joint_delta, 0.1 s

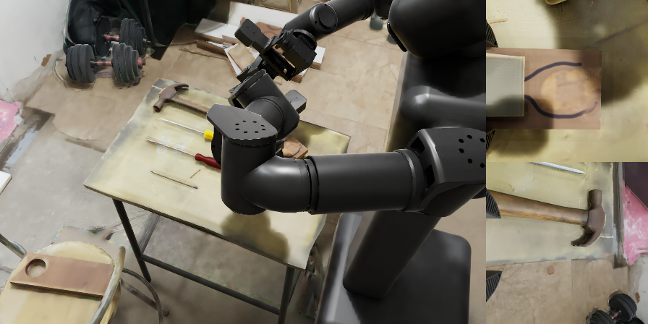R joints -36 -49 50 -125 -108 27 -80, 461 -165 91, 63 -5 -78, -8 -100 0, 49. L joints -103 25 -120 -120 45 46 -34, 322 18 28, -8 -15 -99, -86 51 0, 73. Camera 178 687 1023, 17 -54 -82, -95 -30 0

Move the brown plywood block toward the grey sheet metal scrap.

R500500500500500500500501 L501502504494508509507460
